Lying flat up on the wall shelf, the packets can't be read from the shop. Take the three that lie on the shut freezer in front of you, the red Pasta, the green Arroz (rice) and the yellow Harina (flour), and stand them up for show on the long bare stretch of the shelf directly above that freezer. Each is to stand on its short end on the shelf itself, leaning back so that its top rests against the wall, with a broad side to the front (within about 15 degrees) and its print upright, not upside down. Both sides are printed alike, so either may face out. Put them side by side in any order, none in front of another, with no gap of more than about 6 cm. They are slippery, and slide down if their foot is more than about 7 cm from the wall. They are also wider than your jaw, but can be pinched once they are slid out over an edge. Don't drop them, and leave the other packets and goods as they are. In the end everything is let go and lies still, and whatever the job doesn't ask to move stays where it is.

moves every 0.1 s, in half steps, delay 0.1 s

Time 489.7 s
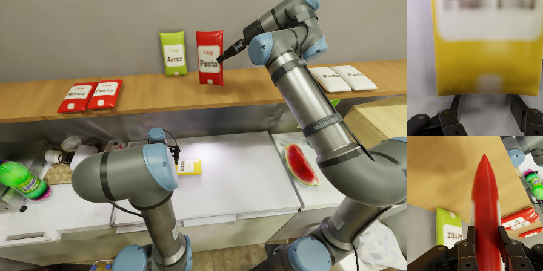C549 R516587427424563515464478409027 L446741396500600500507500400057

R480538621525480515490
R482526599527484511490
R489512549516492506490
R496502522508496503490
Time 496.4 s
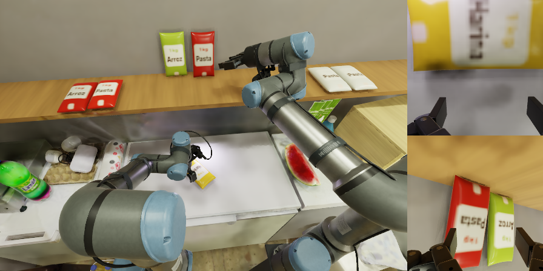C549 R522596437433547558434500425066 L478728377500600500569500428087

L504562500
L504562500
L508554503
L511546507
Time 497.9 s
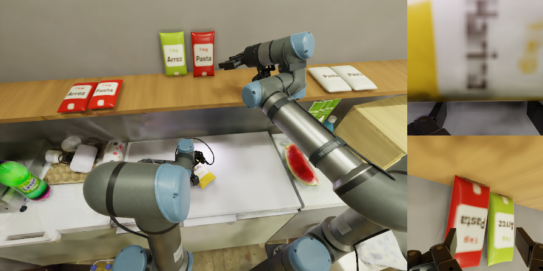C549 R522596437433547558434500425066 L481743381500600500566500425087

L546500565500564500500
L560500566500574500500
L564502561500574500500
L571502550500574500500
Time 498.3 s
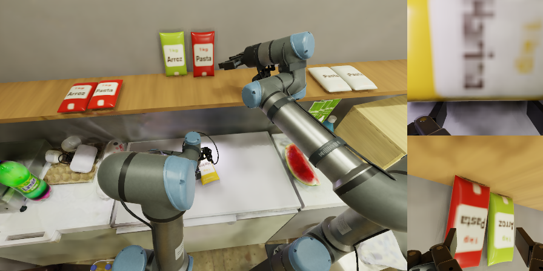C549 R522596437433547558434500425066 L490743392500600500531500405087

L574502546500574500500
L581500532500572500500
L584500527500574500500
L587502513500572500500
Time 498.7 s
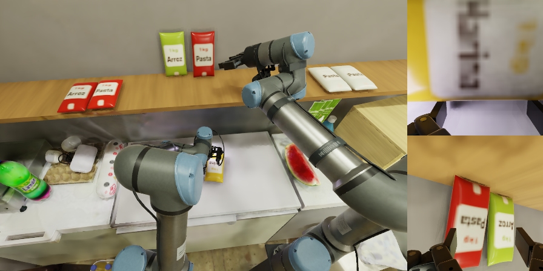C549 R522596437433547558434500425066 L504743400500600500484500401087

L586502507500574500500
L587502493500572500500
L586500485500574500500
L582502464500556500500
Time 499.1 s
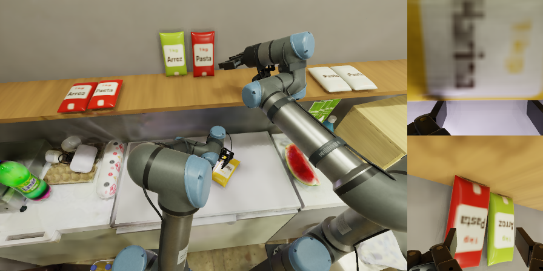C549 R522596437433547558434500425066 L522743401500600500437500423087

L578502448500540500500
L571502431500516500500
L568500427500506500500
L566496424
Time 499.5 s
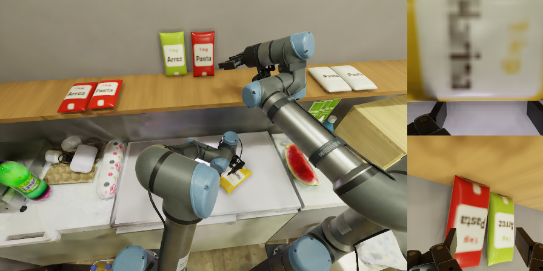C549 R522596437433547558434500425066 L534744391500600500424500435087

L566496424500502500500
L569496431500522500500
L573498439500540500500
L572498445500560500500
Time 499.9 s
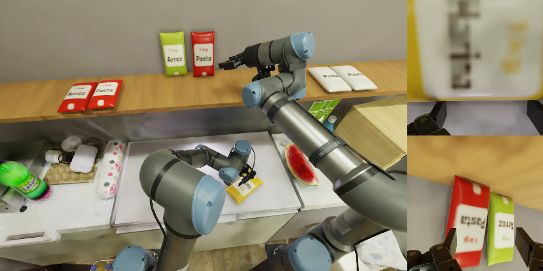C549 R522596437433547558434500425066 L546744378500600500420500440087

L568502445500568500500
L560502440500574500500
L555502435500574500500
L538500440500560500500
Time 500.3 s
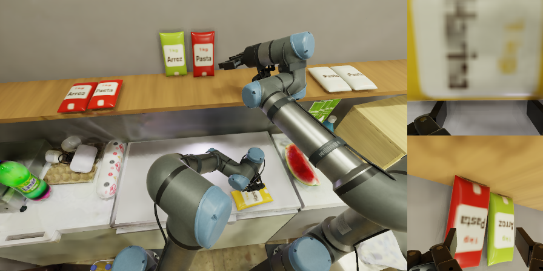C549 R522596437433547558434500425066 L558744368500600500402500479087

L526500444500546500500
L510498459500526500500
L507498469500514500500
L502498484
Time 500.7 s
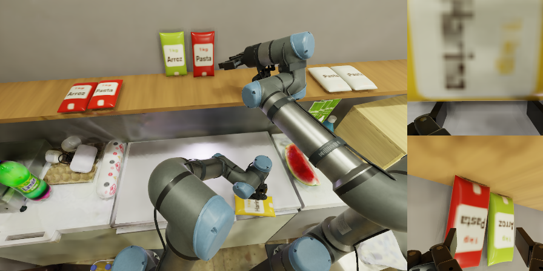C549 R522596437433547558434500425066 L563744358500600500400500506087

L501498492
hold
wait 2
L501484508
L502468516
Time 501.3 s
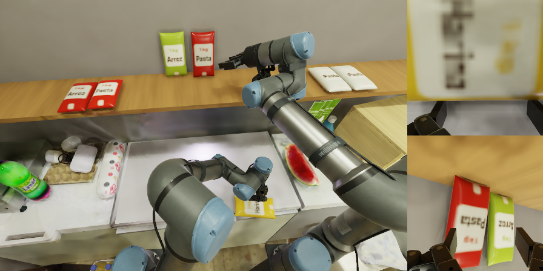C549 R522596437433547558434500425066 L563744357500600500400500507087

R509514475499502488500 L496424518
R519528448496506476500 L488394515
R532548405496510457500 L440410520
R538558381497512447500 L395452527
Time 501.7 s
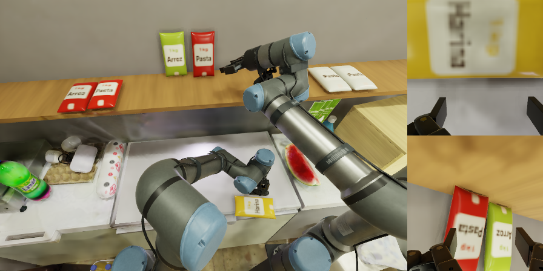C549 R525599431440554559433505426066 L561730359500600500400500507087

R536568365500512442500 L360488532
R534568367500514444500 L360494532
R525576370499514450500 L358500532
R523582374497514451500 L356500531
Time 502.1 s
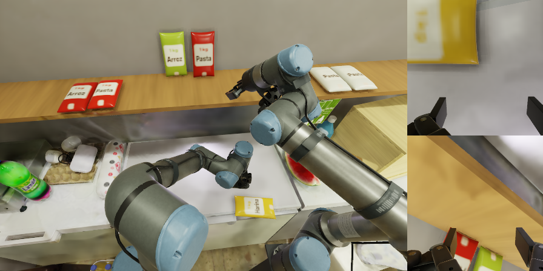C549 R531612407468571562433529432066 L538726365500600500400500507087

R516594381499512456500 L356500531
R514598385500512458500 L358498532
R509606392504508460500 L358498530
R507610396504506460500 L358500530
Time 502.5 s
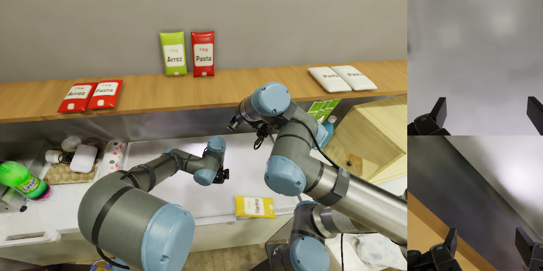C549 R534629385494577563439547437066 L511726370500600500400500507087

R504616404508500461500 L381500526
R504618406508498461500 L403500522
R503620410512494459500 L451500511
R503620410512494459500 L478500504
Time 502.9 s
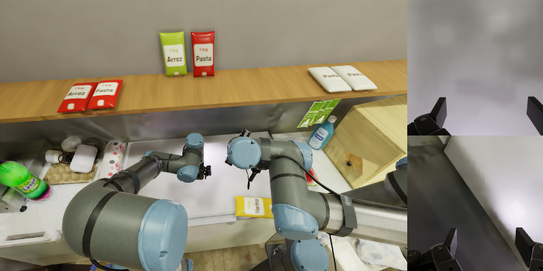C549 R535650367514573567453564440066 L491726375500600500400500507087

R505620412516490457500
R509622412516490457500
R515622411521490456500
R519620410523492456500
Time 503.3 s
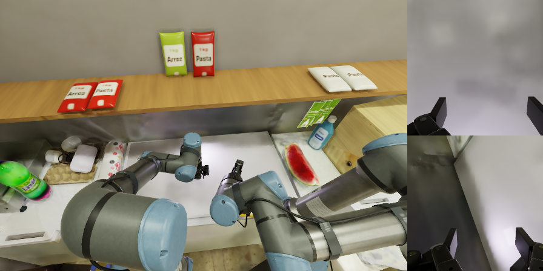C549 R537673351528560575476580445066 L490726375500600500400500507087

R525618410527494456500
R529618413529496457500
R536620419530500463500
R540622424529502469500
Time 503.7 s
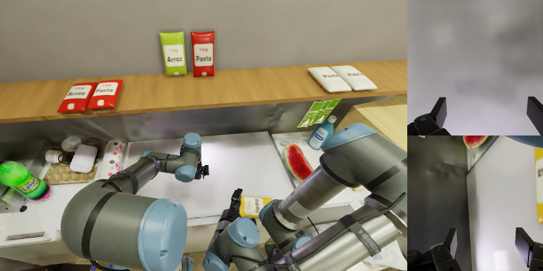C549 R541695334539537584502591459066 L490726375500600500400500507087

R547626436532508479500
R552628447533512487500
R555630470538516502500
R558628486539516510500
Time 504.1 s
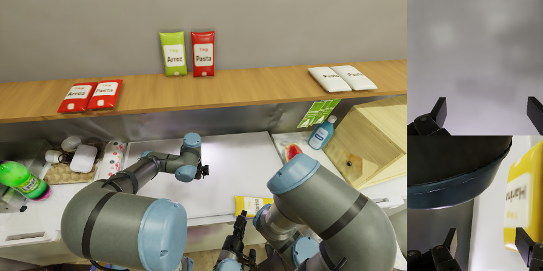C549 R550718323547515587511597478066 L490726375500600500400500507087

R550604505537514516500
R543582512530512517500
R523542510517506512500
R512518505508504505500
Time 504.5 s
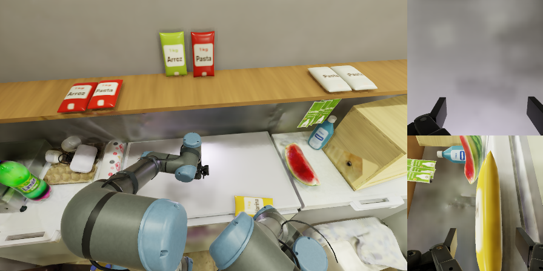C549 R558736323554501584501600498066 L490726375500600500400500507087

hold
hold
hold
hold
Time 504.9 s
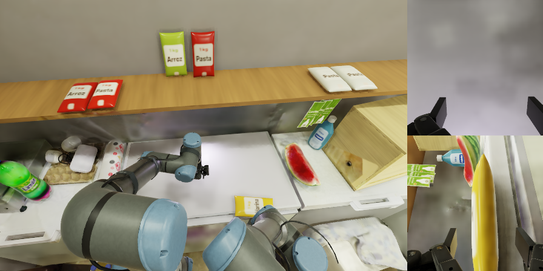C549 R559737324555500584500600500066 L490726375500600500400500507087

R514500520
R528500539
R541500554
R541500554
R527498535500500500460
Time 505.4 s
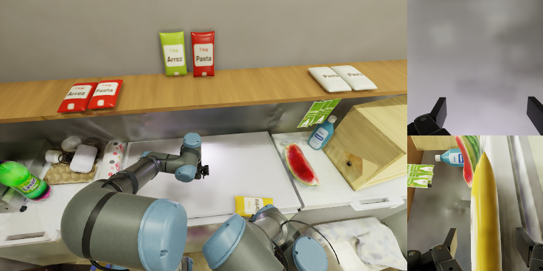C549 R564738330555500584500600500066 L490726375500600500400500507087

R511498515500500500460
R500500500500500500460
R500500500500500500460
R500498500500500500467
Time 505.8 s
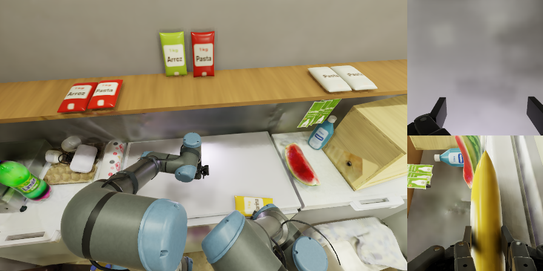C549 R566737334555500584500600500031 L490726375500600500400500507087

R500498500500500500472
R500498500500500500472
R500498500500500500472
R496486504
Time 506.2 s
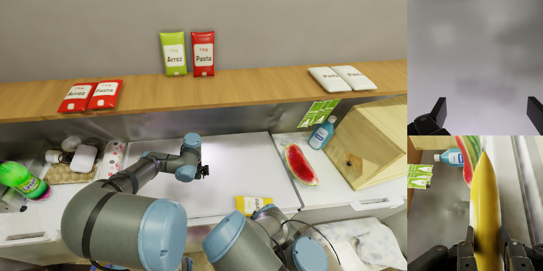C549 R566737333555500584500600500029 L490726375500600500400500507087

R491472507
R489464511
R489464509
R491478505
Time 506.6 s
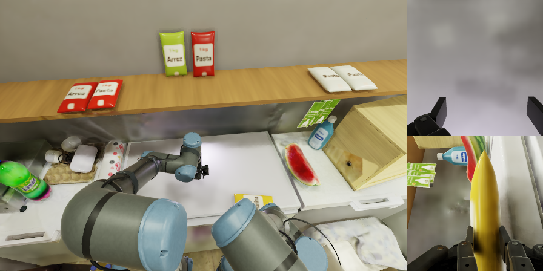C549 R565732335555500584500600500028 L490726375500600500400500507087

R496492502
hold
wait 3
R493484509495498506490
R484466516491498511490
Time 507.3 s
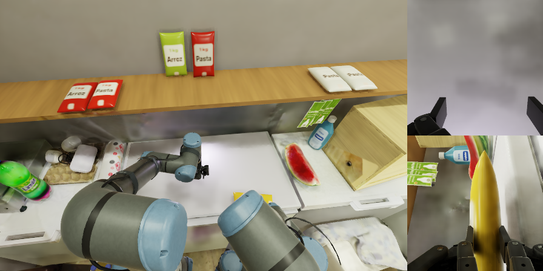C549 R564730335555501584499600500028 L490726375500600500400500507087

R470440533484498520490
R462426540477498524490
R449406549471498529490
R441392550467496531490
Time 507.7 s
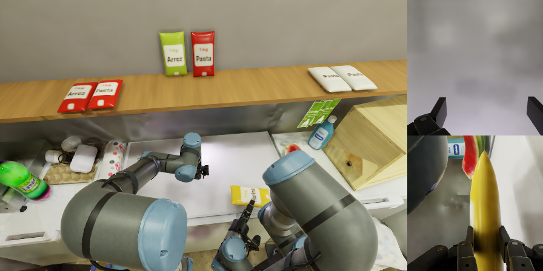C549 R559719341552516584487599489028 L490726375500600500400500507087

R439378550465500531490
R441370548463500528490
R449364545463504526490
R457360544463506526490
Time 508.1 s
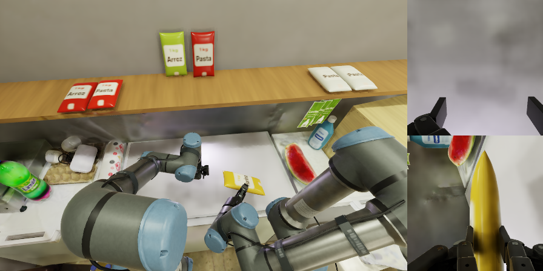C549 R548697350547544577470589467028 L490726375500600500400500507087

R470356541463508526490
R476354542463508528490
R482354540462506534490
R484354541464506537490
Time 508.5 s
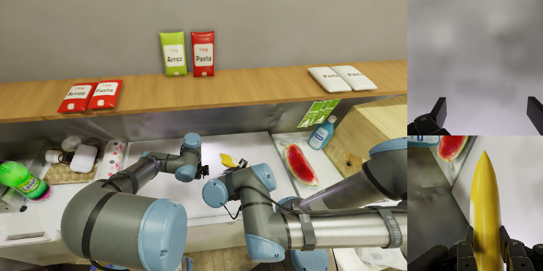C549 R542671358540568561454573449028 L490726375500600500400500507087

R488352541463504542490
R488352541465502545490
R485352545469498549490
R483352545473496549490
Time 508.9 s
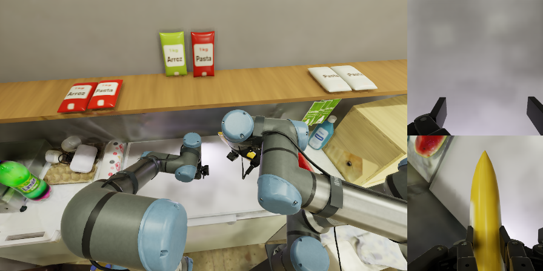C549 R540644365520589542437544437028 L490726375500600500400500507087

R483352550479492552490
R483354552482488554490
R482358562488484555490
R483358567492484556490
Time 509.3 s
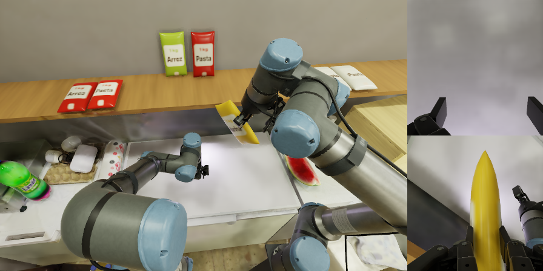C549 R537618375487595529431512429028 L490726375500600500400500507087

R485366583496480554490
R490372594500478554490
R498396616503476553490
R505416627503476553490
